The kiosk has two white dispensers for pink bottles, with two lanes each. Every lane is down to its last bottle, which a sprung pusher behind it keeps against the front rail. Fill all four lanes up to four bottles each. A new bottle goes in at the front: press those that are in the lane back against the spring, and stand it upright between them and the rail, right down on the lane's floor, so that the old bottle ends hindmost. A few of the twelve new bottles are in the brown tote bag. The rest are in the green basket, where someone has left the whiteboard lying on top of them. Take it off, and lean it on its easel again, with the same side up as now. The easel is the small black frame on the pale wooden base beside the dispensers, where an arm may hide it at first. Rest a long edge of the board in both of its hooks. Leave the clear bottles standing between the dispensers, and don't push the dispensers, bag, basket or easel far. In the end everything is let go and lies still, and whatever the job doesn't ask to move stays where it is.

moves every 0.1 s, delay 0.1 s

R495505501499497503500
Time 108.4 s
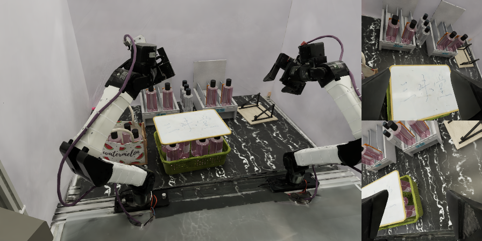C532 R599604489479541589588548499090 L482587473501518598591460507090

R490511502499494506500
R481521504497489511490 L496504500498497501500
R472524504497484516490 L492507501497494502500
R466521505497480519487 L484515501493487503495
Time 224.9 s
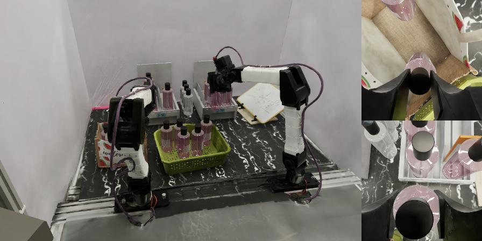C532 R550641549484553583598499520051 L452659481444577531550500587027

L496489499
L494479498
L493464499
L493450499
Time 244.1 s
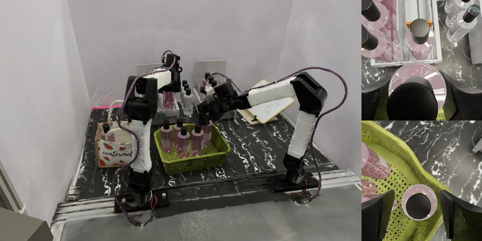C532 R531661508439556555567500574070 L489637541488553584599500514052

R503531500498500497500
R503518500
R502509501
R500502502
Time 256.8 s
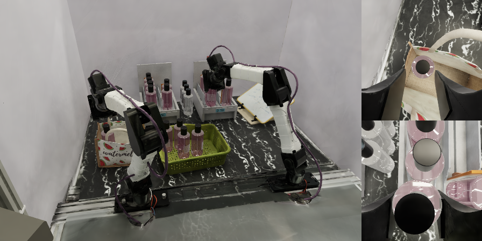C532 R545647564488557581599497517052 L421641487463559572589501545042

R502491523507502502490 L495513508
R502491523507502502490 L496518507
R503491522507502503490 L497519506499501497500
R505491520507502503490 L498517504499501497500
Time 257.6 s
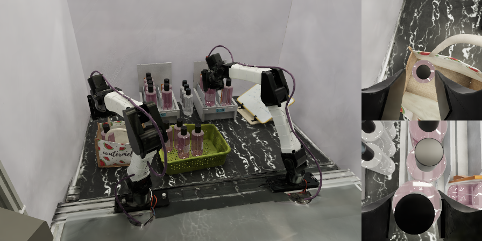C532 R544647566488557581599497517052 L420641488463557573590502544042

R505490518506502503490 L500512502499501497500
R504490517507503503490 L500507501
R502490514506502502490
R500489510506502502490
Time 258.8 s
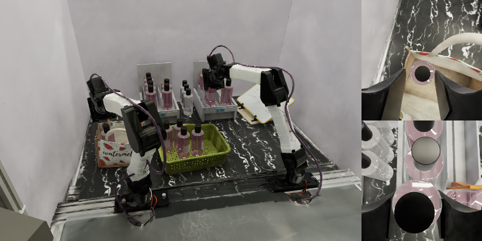C532 R545647569488555582599498516052 L420644489466559573590499543042

R500491503503501501490
R500491503503501501490
R500491503503501501490
R500491503503501501490
R500492503503501501490
R500492503503501501490
R500492503503501501490
R500492503503501501490
R500492503503501501490
R499493503503501502490
R499493503503501502490
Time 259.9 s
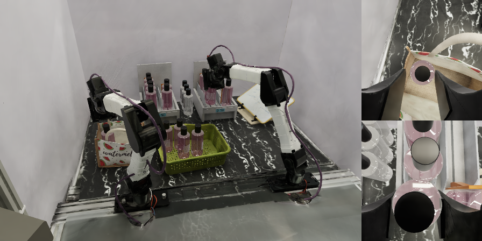C532 R546647569488555583599498515052 L420645489466559573590499543042

R499493502
R499494502
R498494501
R498495501
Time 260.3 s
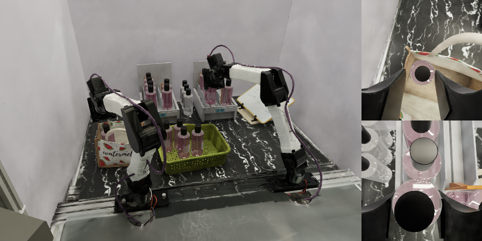C532 R546646570489554583599497514052 L420645489466559573590499543042

R498495501
R498495501
R498495501
R498495501
R498495501
R498495501
R498495501
R498495501
R498498501
R498501501
R497507501
R497512501
R497512501
R497516500
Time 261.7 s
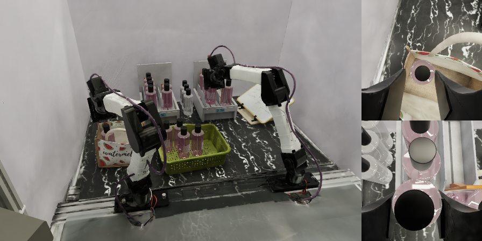C532 R546646570489552585599498514052 L420645489466559573590499543042

R497520500
R496523499
R496524495498498499490
R496524492498497499490
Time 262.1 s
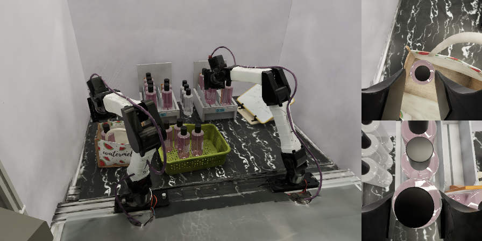C532 R546646570489549587599499513052 L420645489466559573590499543042

R496524490497497499490
R495523489497496498490
R494523487496495498490
R493523487495495497490
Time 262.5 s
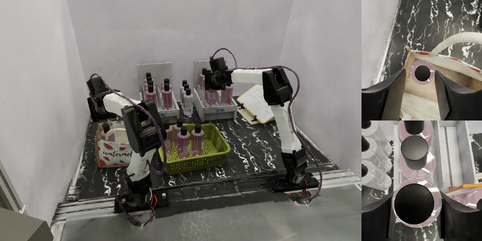C532 R547647571490545589599501511052 L420645489466559573590499543042

R493523487494495497490
R492523488493495496490
R492523488493495496490
R492523488493495496490
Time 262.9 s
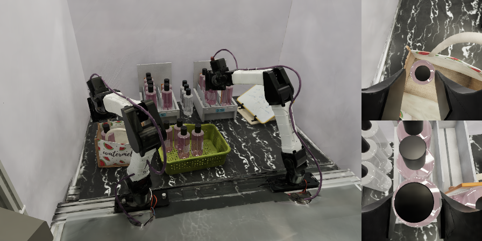C532 R548647570490543590599501511052 L420645489466559573590500543042

R492523488493495496490
R493523488493495496490
R493522488493495496490
R495520490493495496490
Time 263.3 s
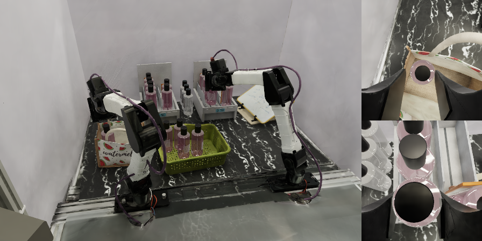C532 R548648570490543590599501511052 L420645489466559573590500543042

R496518491493496497490
R497516492494496497490
R498515493494497497490
R498514494494497498490
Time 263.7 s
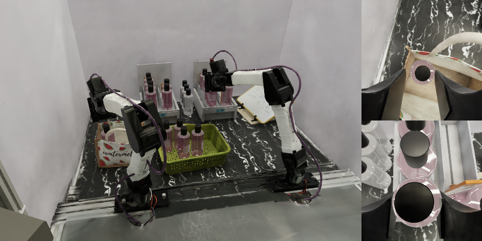C532 R547649569489545589599500512052 L420645489466559573590500543042

R498509496496498499490
R498506499
R498502501
R498502501
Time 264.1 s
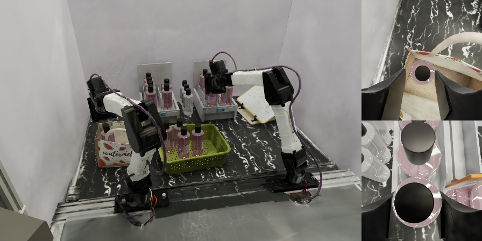C532 R547652568488549586599499514052 L420645489466559573590500543042

R499502501
R499502502
R499501502
R498501501
R499501501
R499501502
R499501502
R499501502
R499501502
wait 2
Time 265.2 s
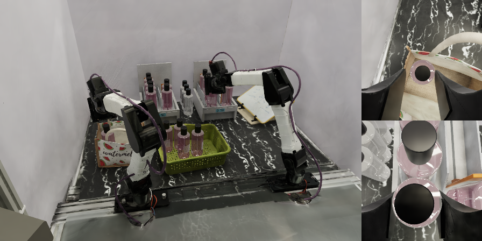C532 R547652567488549586599499515052 L420645489466559573590500543042

L497504506502499502500
L495508512504499504500
L495522514504499503500
L494530516504500502500
L496523516504500502500
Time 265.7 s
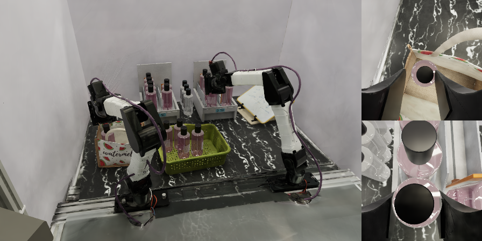C532 R547652567488549586599499515052 L419649489463558573590501544042

L500527510499501499500
L507537500493501495500
L508537495491500493500
L509537493490500492500
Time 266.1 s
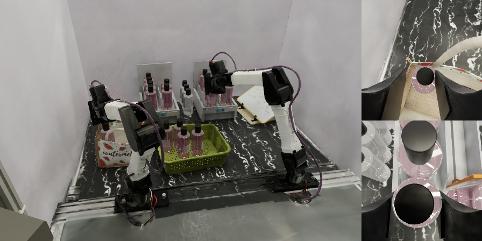C532 R547652568488549586599499515052 L417649494461549578590502544042

R499499500501500500519 L510537492489500492460
R497499500501500500519 L510537491489500492460
R498500500501501500518 L510537490489500492474
R501502497 L509538489488500491500
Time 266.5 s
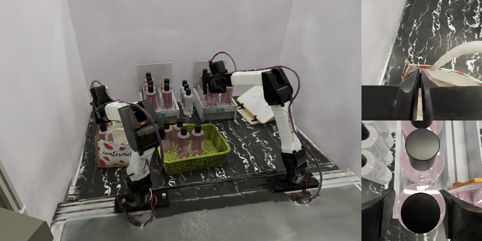C532 R546651569487547587599500515069 L417649495461548579590502543000

R503504494497501497500 L509536489488500492500
R504506493496501497500 L509533488488500492500
R506502484496501497500 L512521486489500492500
R508500475496501496500 L515510484489500492500
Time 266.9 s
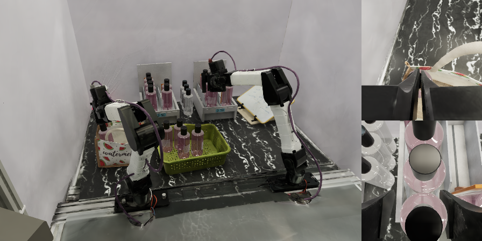C532 R545650570486545588599501515070 L417649495461547579590502543000

R509493465496500496500 L516497482488500492500
R511485457496500497500 L517485482488500492500
R513475454 L516470483491499494500
R512477464 L511471488495499497500
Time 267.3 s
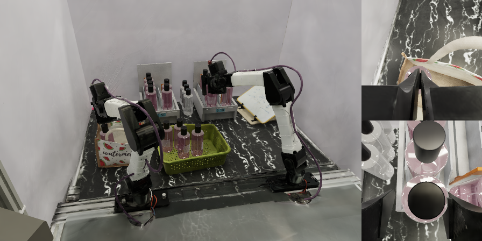C532 R545649564487548587599499516070 L420650492465557574590500543000

R514485463498499498500 L508455495
R516497460497497497500 L505442500505500502500
R519504453495495496500 L504428503507501504500
R514501462496495497500 L503436505509501505500
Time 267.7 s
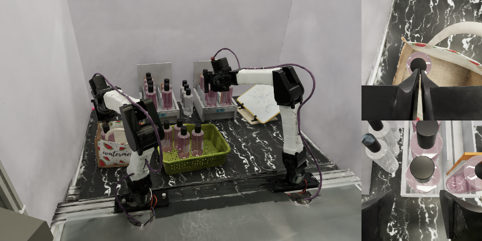C532 R547644555485547587599500517070 L423644488467565568590500544000

R510498463497491498500 L505441503507501504500
R507503461497487498500 L507444501506501502500
R507513453495483496500 L507434502506501502500
R503508463497485497500 L504442504508501503500
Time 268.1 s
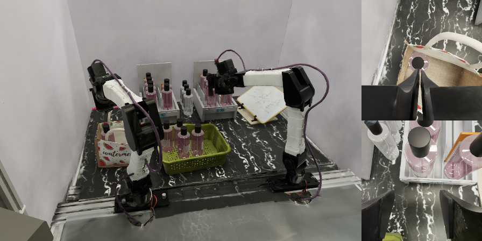C532 R550643545480549585597500523070 L424631487466565569590500544000

R495502464498483498500 L512448501505501502500
R490501463498480499500 L520453497503501501500
R490505461497480498500 L522451497503501501500
R486503460497478498500 L528452496504500501500
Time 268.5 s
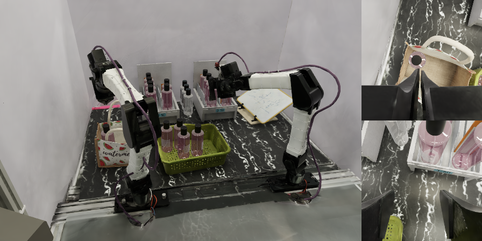C532 R549644536469550581593500536070 L427621487467565568590501543000

R483500462498477498500 L535460494502500500500
R483502464497478497500 L536466495501500499500
R482503464497478496500 L538468498
R482504465497477496500 L537470501503497500500
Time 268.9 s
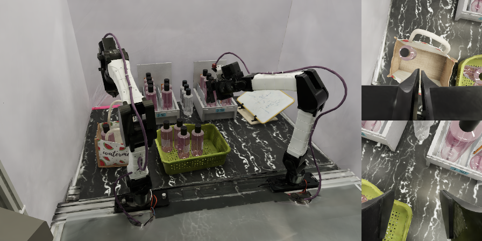C532 R543642529454550574585501552070 L438613486471568567592501539000

R484503467496478495500 L535471503504496500500
R486500467497477496500 L534470510506495500500
R487497467497477496500 L531469514508493501500
R488494469498478497500 L529470517509493501500
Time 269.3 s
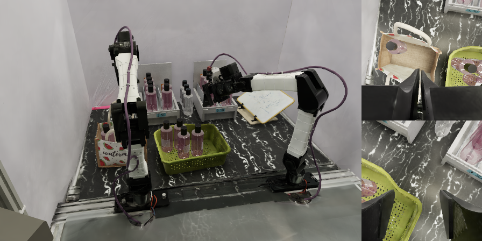C532 R537643522444553563575500567070 L451610487472571565593503536000

R489492467499476498500 L526472523511493501500
R491492466499475498500 L522474529512492501500
R495493467499477498500 L519476529513493501500
R495492465499476498500 L518480534514495501500
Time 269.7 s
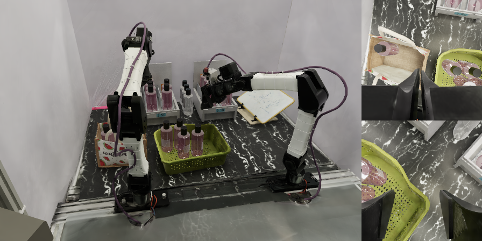C532 R533643517434555551561500579070 L461608494470571564593505537000

R495490464499475498500 L515484538515496500500
R496490467499477499500 L512482537516497500500
R496490466499476499500 L510490541516499499500
R496492464499475499500 L509498543515500499500
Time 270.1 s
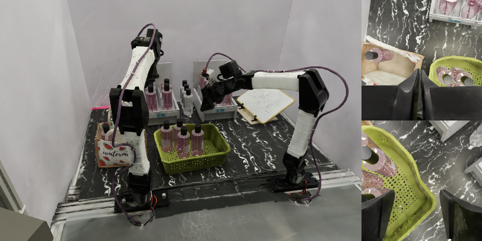C532 R531641511426556538546500589070 L466611502468569565592507538000

R497493465499476498500 L508500541515501499500
R497493465499476498500 L506503543514503499500
R497494465498476498500 L504505544515505498500
R497497464498476498500 L503508545514507498500
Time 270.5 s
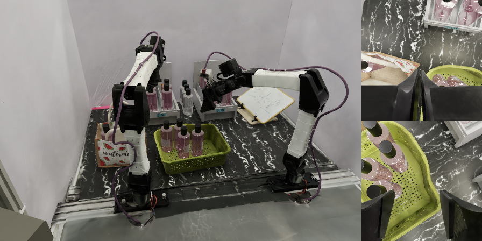C532 R528639506421556525529499596070 L468619510468568566592506538000

R499501470497481498500 L504498537514506498500
R499504469496481497500 L503498537514506498500
R499505468496479496500 L504501537515507498500
R498504467496478496500 L503508537514507498500
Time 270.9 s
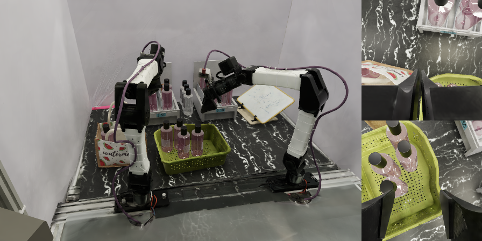C532 R527637501418555513514497599070 L468628517471567568594506534000

R497504465496476496500 L502514534513507498500
R499505463496475496500 L503513533513506498500
R500505464496477496500 L504508530514505498500
R501510467495480497500 L504504527514504499500
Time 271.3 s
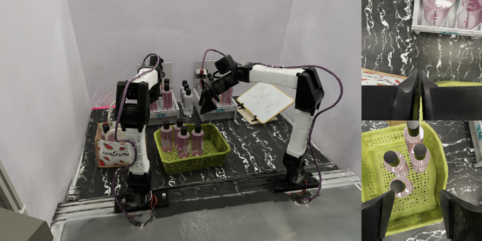C532 R524636496418557499496496600070 L468642521474568569595505530000

R502512471495484497500 L503498524514503499500
R502514475495487497500 L503494522514503499500
R502513478495489497500 L503491521514502498500
R503511479495491498500 L503489520513502498500
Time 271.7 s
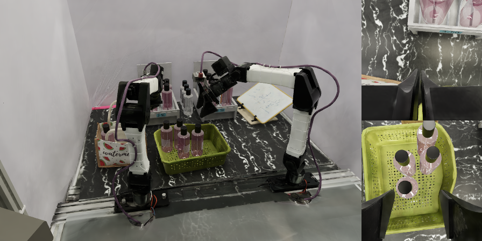C532 R522638492419558490485496599070 L468650522475567570595505529000

R503510481495492498500 L503486519512502498500
R504511482495493498500 L503485518512502498500
R503514482494493498500 L502485518512502498500
R503517483494494498500 L502487517511502499500
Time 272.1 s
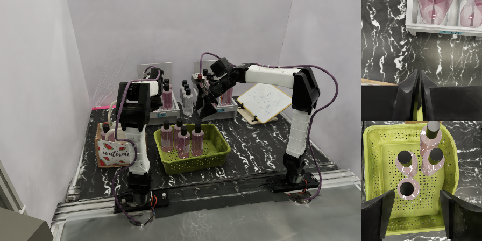C532 R522638491419558488482496598070 L468653523475566571596504529000

R503519483494494498500 L502486517511502499500
R503518484494495498500 L502483517511502499500
R504516484495495498500 L502481517510502499500
R504513485495495498500 L502479516510502499500
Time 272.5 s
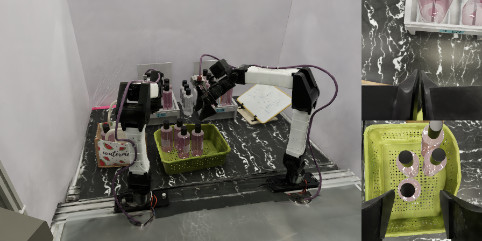C532 R521640490420558487481496598070 L468656523476566571596504529000

R505513485494495498500 L502479516510502499500
R505512485494495498500 L502478516510502499500
R505512485494495498500 L502478516510502499500
R505511487495496498500 L502480514509501499500
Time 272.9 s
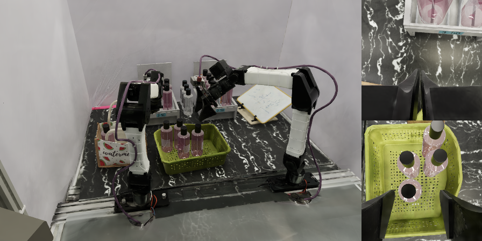C532 R521641489420558485480497598070 L468656524476565573596504528000

R504507490497497498500 L501482512508501499500
R503503494498498498500 L501485508506501499500
R503501496 L501487506504500499500
R503501498 L501490503
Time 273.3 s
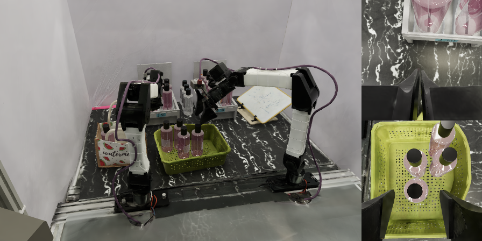C532 R522643487421558481477500597070 L468653526477561576596501528000

R501500500 L501491502
L500496500
R500498501 L500498498
R500498502 L500499498
